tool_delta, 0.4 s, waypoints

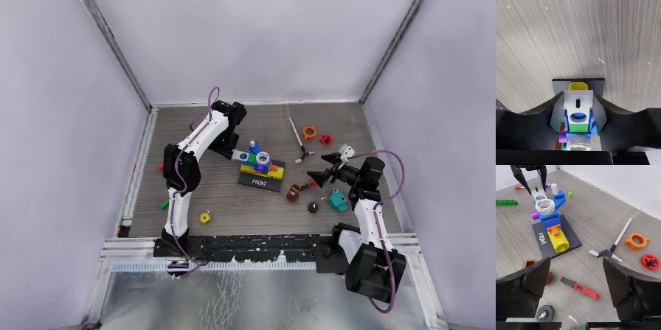R 240 781 431, -75 15 65, 65 -1 76, 88. L -102 830 523, -24 97 6, 26 1 97, 48. Camera 956, -3 87 49, 100 3 0

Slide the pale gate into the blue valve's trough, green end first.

R500500500500500500501 L494500497500500499456
